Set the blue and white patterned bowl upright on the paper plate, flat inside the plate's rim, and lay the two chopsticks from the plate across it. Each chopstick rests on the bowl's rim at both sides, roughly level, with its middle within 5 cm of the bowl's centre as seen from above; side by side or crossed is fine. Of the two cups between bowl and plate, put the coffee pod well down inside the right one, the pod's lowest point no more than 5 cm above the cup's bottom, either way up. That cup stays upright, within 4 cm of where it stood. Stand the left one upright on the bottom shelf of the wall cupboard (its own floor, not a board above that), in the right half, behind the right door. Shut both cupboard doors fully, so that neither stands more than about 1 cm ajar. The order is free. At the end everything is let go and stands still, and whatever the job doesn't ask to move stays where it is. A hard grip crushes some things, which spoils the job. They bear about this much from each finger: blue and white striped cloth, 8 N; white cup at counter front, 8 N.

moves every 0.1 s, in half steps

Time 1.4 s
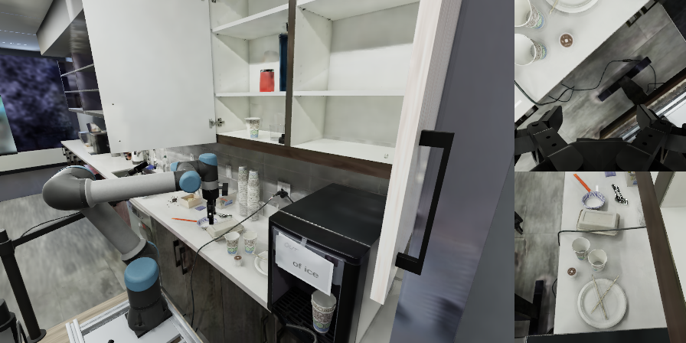C517 R447637503500600502509502400085

R509502504
R532510516500506500500
R564524531500514502500
R596542549501522504500
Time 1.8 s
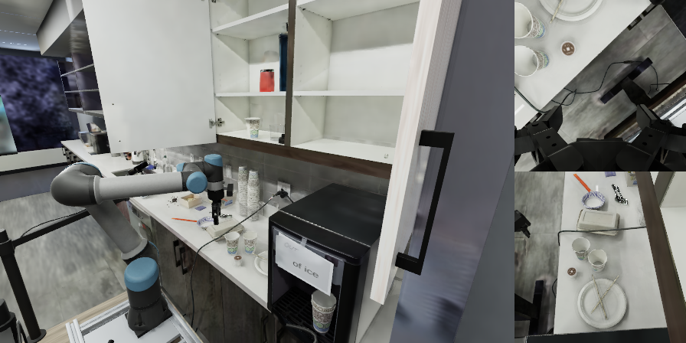C517 R455640506500600502503502400085

R622562562501526504500
R640584572499532504500
R648608577499534506500
R648632579499536506500
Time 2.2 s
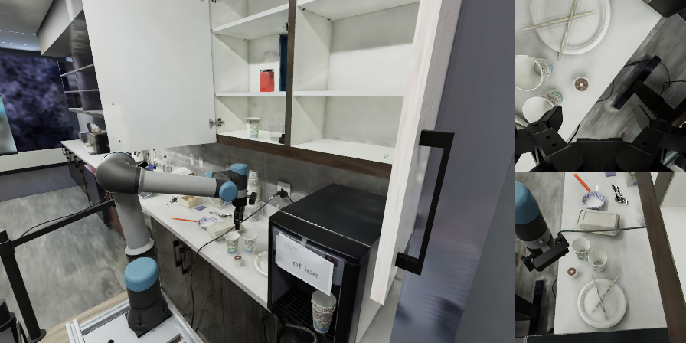C517 R481656519498600503483502401085

R642652578499536506500
R630664572499536506500
R610670564499534506500
R588664555499530504500
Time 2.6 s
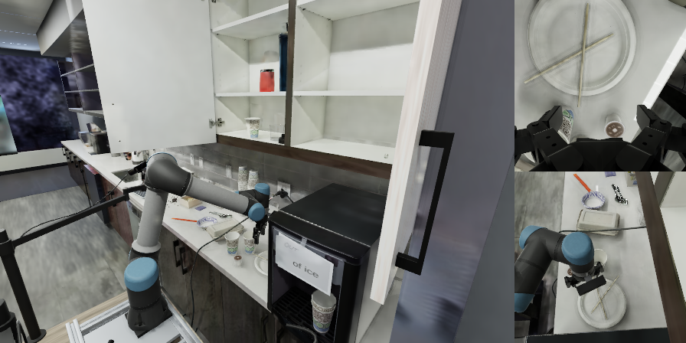C517 R505685532495600503461501408085

R567646543499526504500
R546616531499518504500
R525576519500512502500
R508536509
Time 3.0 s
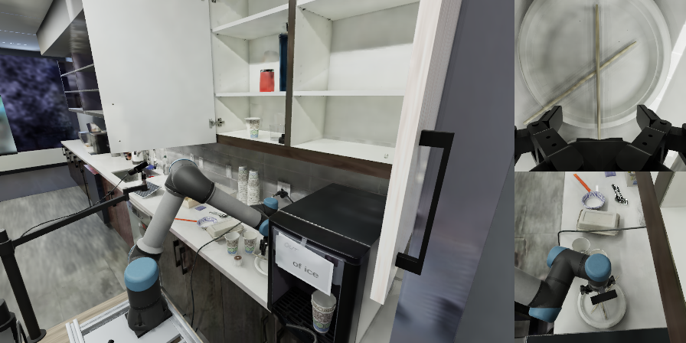C517 R513704537494600504451500413085

R498510502
R496504501
R496504501
R494504501
R494504499
R496502501
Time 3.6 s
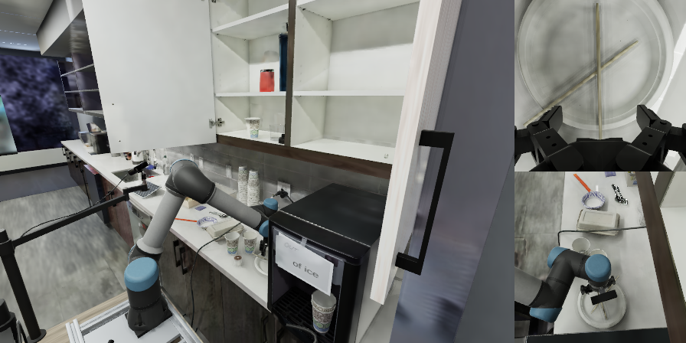C517 R513704537494600504451500413085

hold
hold
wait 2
R498514500500500500460
R498526500500498500460
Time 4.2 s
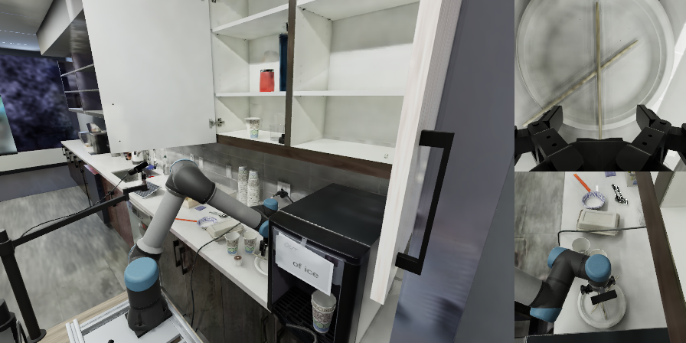C517 R513706537494600504451500413077

R498534500498498500460
R498532500498498500460
R497534503500500500464
R498534502500500500476
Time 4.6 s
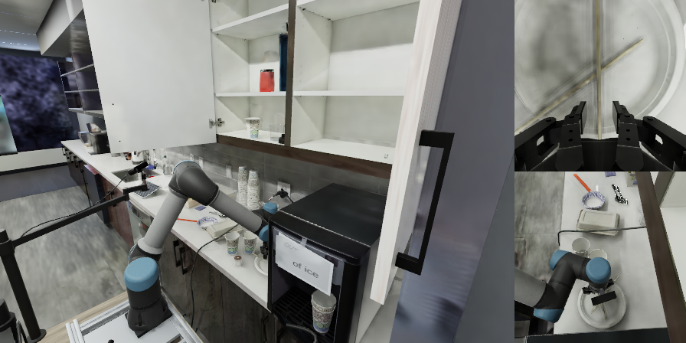C517 R512711538494600503452500412026

R498532502500500500489
R498526500
R498516500
R498512500
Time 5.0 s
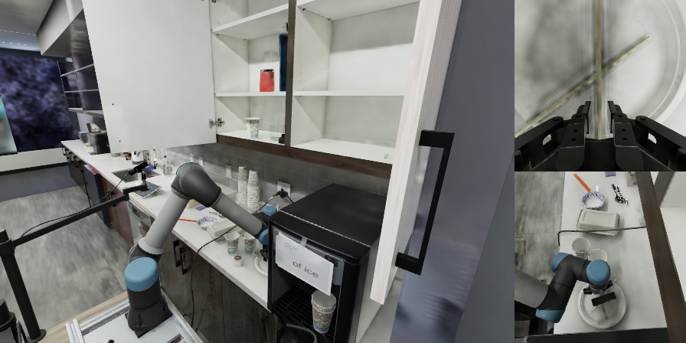C517 R512716538494600503452500412020

R498508500
R500506500
R500504500500500500480
R500502500500500500480
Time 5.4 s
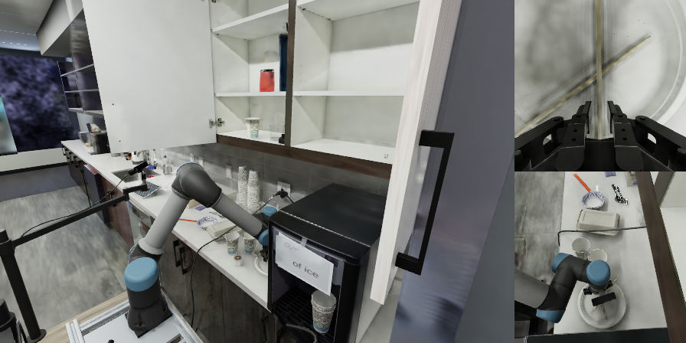C517 R512716538494600503452500412013

R500502500500500500481
R500500500500500500494
R500500500500500500495
R500500500500500500495
R500488500
R500476500
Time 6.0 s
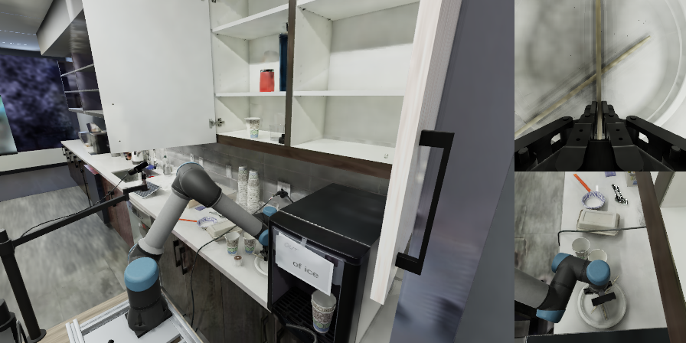C517 R512716538494600503452500412005

R500466500
R502462500
R502460502
R504460501
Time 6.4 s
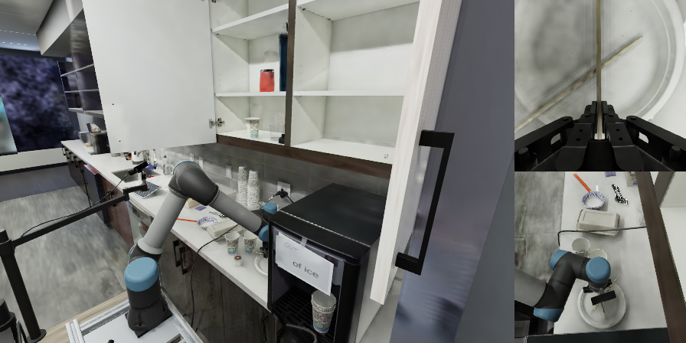C517 R511710538493600503452499412005

R504464501
R504474501
R504484501
R504490501
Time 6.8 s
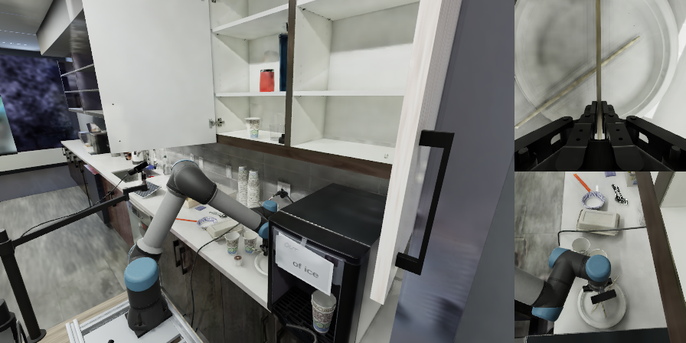C517 R511708538493600503452499412005

R504490501
R504490501
R504494501
R502496502
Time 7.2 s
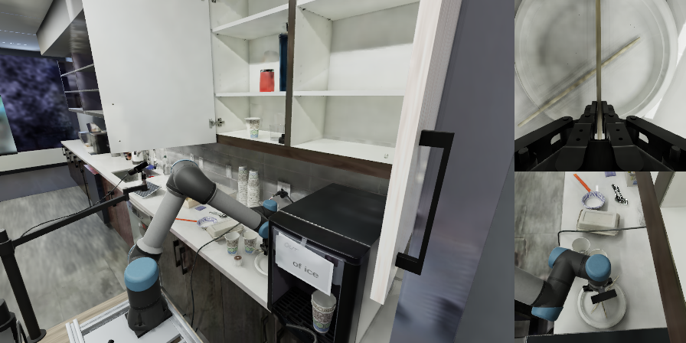C517 R512707538494600503452500412005

hold
hold
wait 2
R487478505500492500495
R447422518502470500495
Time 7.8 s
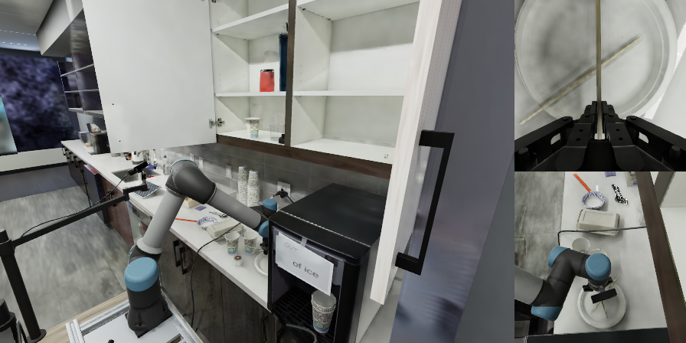C517 R510704538494600503455500411005

R392356530504444499495
R345312529504426499495
R324308518504420499495
R333336503504428499495
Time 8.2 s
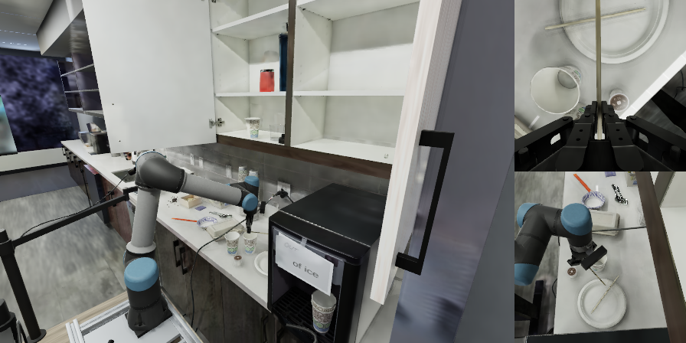C517 R484672543493600503497503400005

R380394495504450499495
R442454496502478500495
R484494499
R496506501
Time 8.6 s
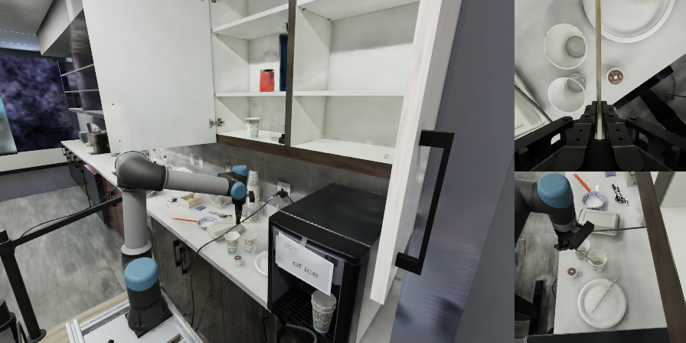C517 R473662542494600503513504401005

R498506500
R498504498
R498504498
R498504500
hold
R498506517500494500495
R489512564502480502495
R473526633507462503495
R447542702511444504495
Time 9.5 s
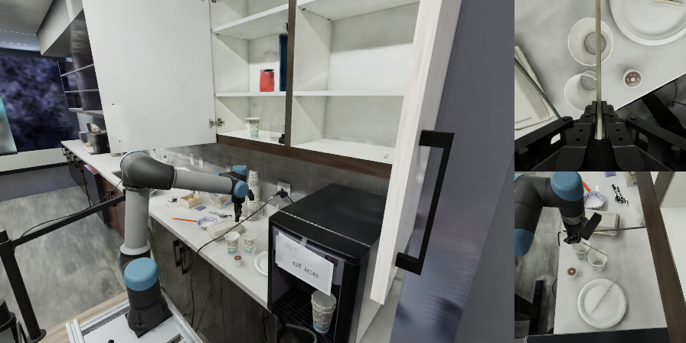C517 R470665557492600504528507404005

R410564749515430505495
R367584774516420507495
R402562679511446504495
R372572675511446504495
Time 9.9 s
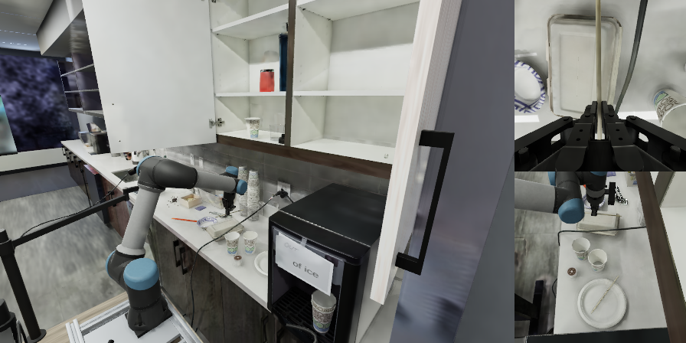C517 R450678598486599508564515425005

R331590682511440506496
R350578657510448506496
R345578628510452506496
R337580615510454506496
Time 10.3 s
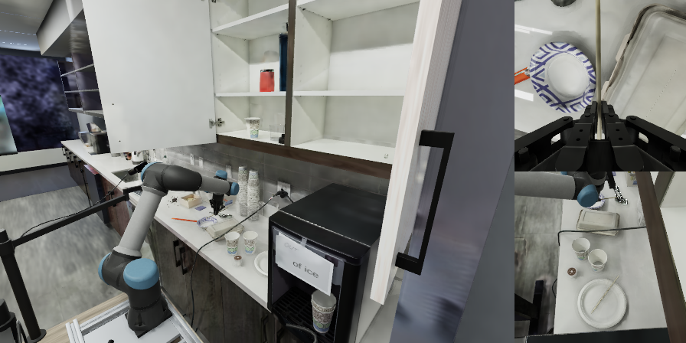C517 R422692625479597509584522450005

R302598627511446506496
R370564571507466503496
R441530529504484501496
R487506507
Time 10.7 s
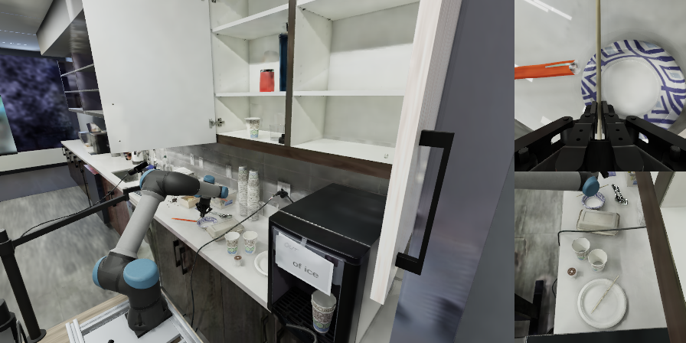C517 R400703638476597508592526469005

hold
hold
hold
hold
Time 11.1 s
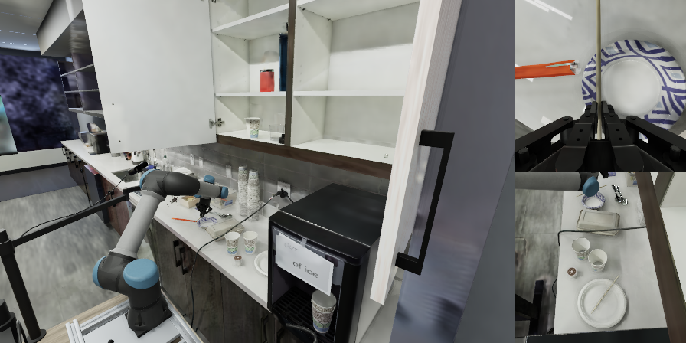C517 R400703638475597508592526470005

hold
hold
R502512502
R500524500
R500534500
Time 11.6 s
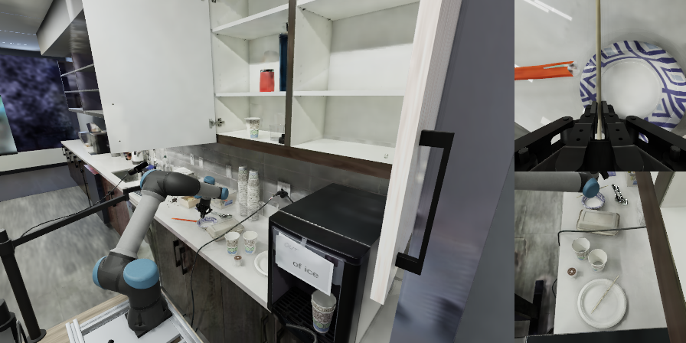C517 R400705638476597509592526470005

R500536498
R500536498
R499530496
R499522496
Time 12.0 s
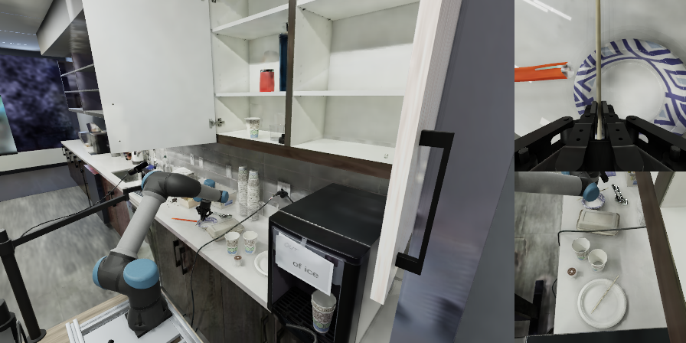C517 R400710638476597509592526470005

R499516496
R499512496
R499510496
R500508498498500500514
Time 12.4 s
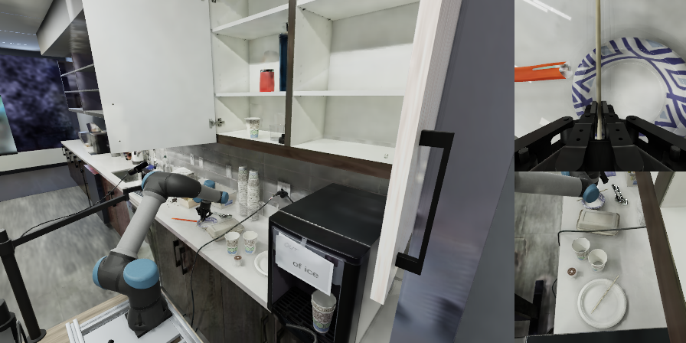C517 R400711638476597509592526470005

R500506498498500500511
R500494498498500500511
R500478498
R500466500
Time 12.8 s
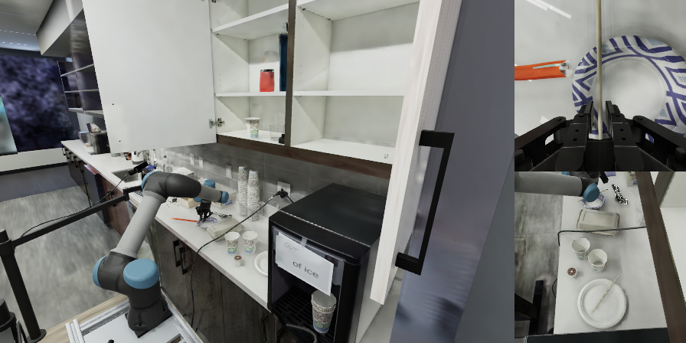C517 R400710638475597508592526469016

R500468502
R500466502502500500506
R500462502502500500506
R500456502502500500506
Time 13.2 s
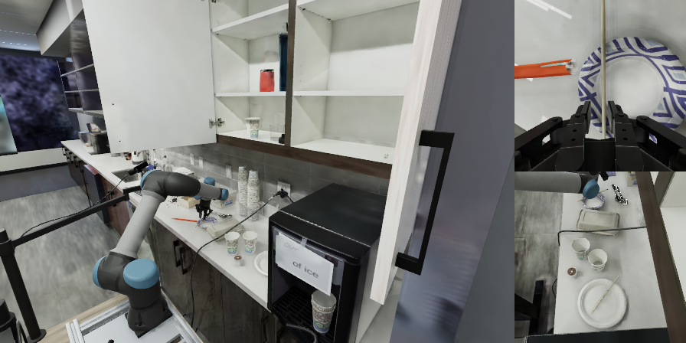C517 R400705638475597508592526470022

R502464502
R502474502
R501484504
R501488504
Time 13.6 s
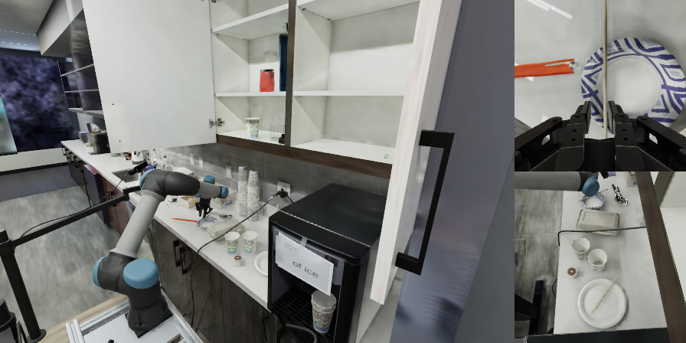C517 R400703638475597508592526470022

R501488504
R500490502
R500490502
R500494502
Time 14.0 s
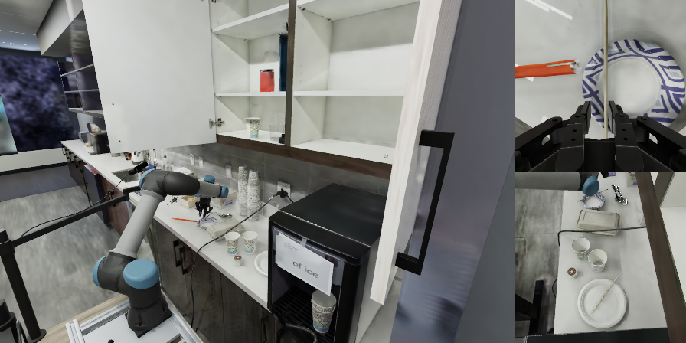C517 R400702638475597508592526470022

R500496502
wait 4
R508496498498504500500
R529490492498514500500
R564482484496528499500
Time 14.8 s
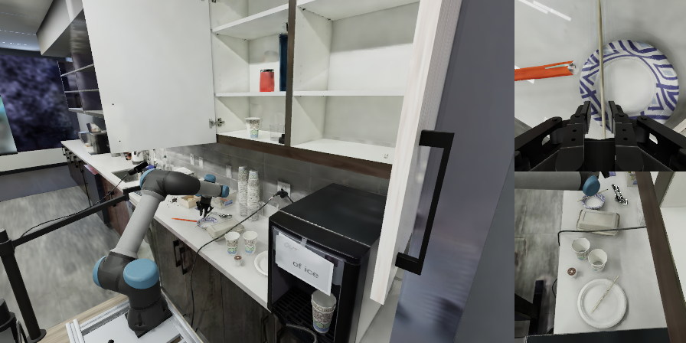C517 R403700637476597509590526465022

R598474473494542499500
R627468462490556500500
R646462448490566502500
R662458434488576503500
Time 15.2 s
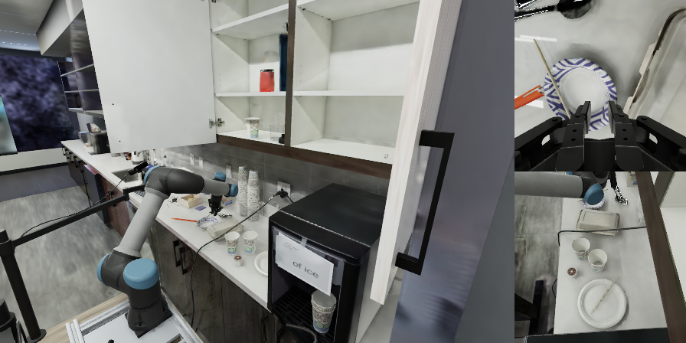C517 R426694630479597512571523434022

R671454420488582503500
R674454407486588503500
R674454395489590504500
R668456386489590504500
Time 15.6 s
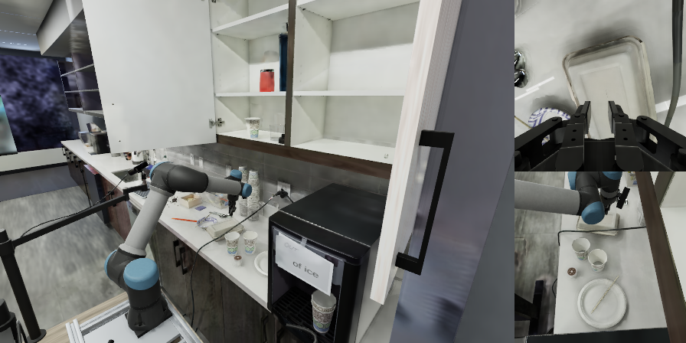C517 R458685614484598515525518405022

R657456382491590504500
R644460379491586504500
R628464380491582506500
R610468386493574506500
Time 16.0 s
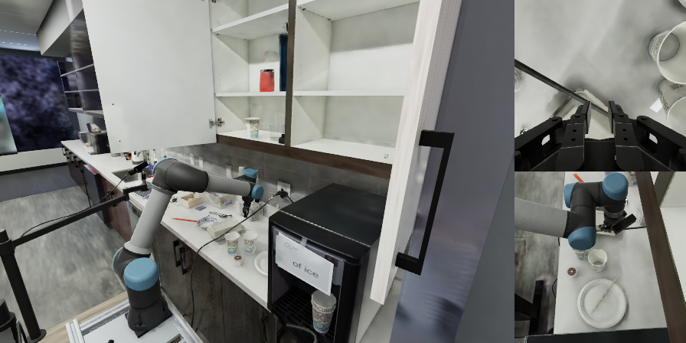C517 R484677592490598517471513405022

R590472397493566506500
R569480413495552503500
R549486434497540503500
R530494459498524502500
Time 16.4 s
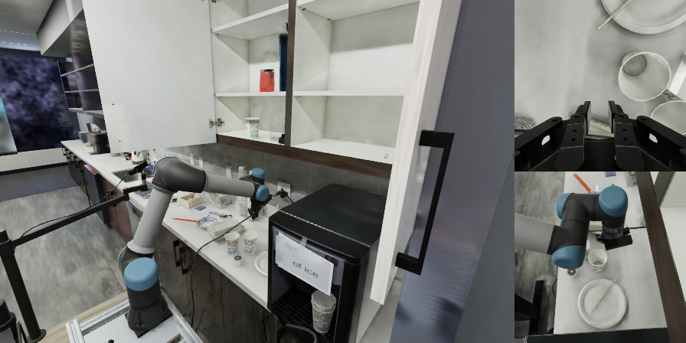C517 R496673578493598517443510419022

R512500479498512502500
R503504493
R500504498
hold
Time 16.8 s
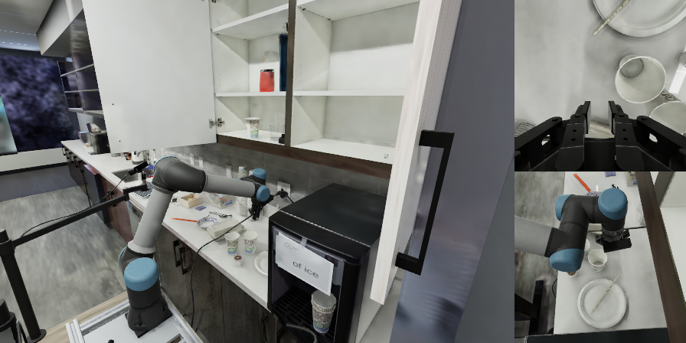C517 R497672576493598516440509420022

R500504498
R500504498
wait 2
R507512492500504500500
R526534476498518500500
R551566452495540503500
R570596428493558506500
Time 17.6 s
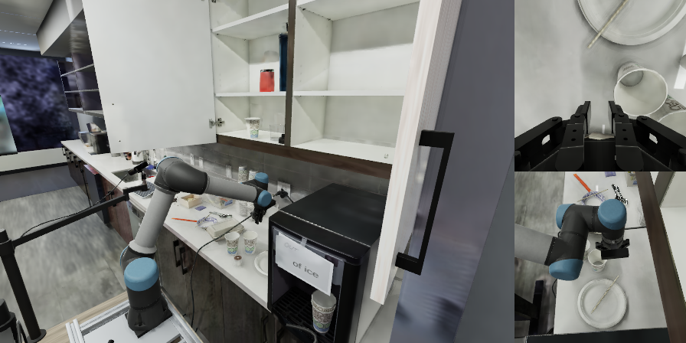C517 R503679571495599516428507431022

R578616407491570506500
R576624396493574506500
R567620393493574506500
R554608400493568506500
